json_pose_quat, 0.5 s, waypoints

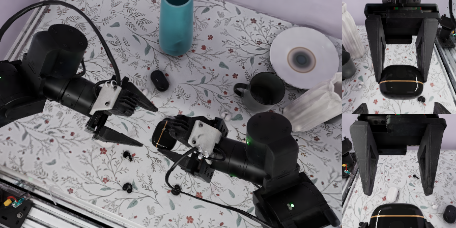R 278 22 250, 1 93 -36, 100 -1 0, 54. L 279 76 257, 0 -93 -38, -100 0 0, 66. Camera 185 -14 757, 25 10 -96, 37 -93 0
{"right": {"position": [0.278, 0.022, 0.250], "rotation": [0.397, -0.586, -0.582, -0.400], "gripper": 0.054}, "left": {"position": [0.279, 0.076, 0.257], "rotation": [0.396, 0.586, -0.587, 0.393], "gripper": 0.066}}

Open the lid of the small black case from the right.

{"right": {"position": [0.278, 0.022, 0.249], "rotation": [0.395, -0.587, -0.582, -0.401], "gripper": 0.049}, "left": {"position": [0.278, 0.056, 0.249], "rotation": [0.397, 0.587, -0.587, 0.391]}}
